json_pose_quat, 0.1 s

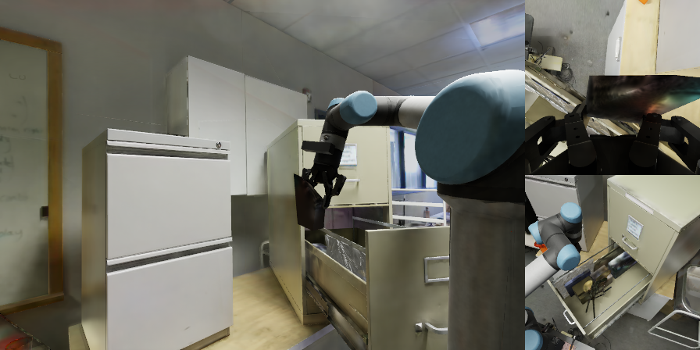R 481 -50 480, 16 25 -95, 97 14 20, 52. Camera -27 518 539, 80 -59 3, -59 -80 -2
{"arm": {"position": [0.481, -0.050, 0.480], "rotation": [0.022, -0.637, -0.756, -0.150], "gripper": 0.052}}

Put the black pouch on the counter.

{"arm": {"position": [0.475, 0.028, 0.476], "rotation": [0.009, -0.573, -0.804, -0.158], "gripper": 0.012}}
